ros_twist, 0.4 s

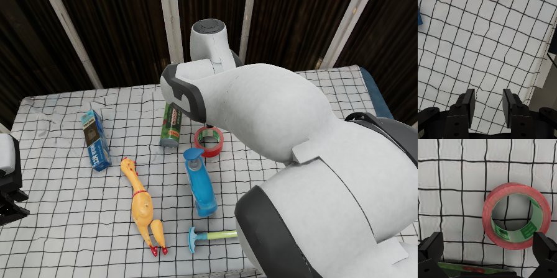R 625 -19 137, 0 0 -100, -100 0 0, 85. L 309 387 312, 0 0 -100, -95 -31 0, 28. Camera 120 20 851, 50 -4 -87, -8 -100 0

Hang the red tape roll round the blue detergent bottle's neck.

right_twist: {linear: {x: 0.003, y: 0.001, z: -0.078}, angular: {x: 0.00, y: 0.00, z: 0.01}}
right_gripper: {position: 0.042}
left_twist: {linear: {x: 0.000, y: 0.000, z: 0.000}, angular: {x: 0.00, y: 0.00, z: 0.00}}
left_gripper: {position: 0.028}
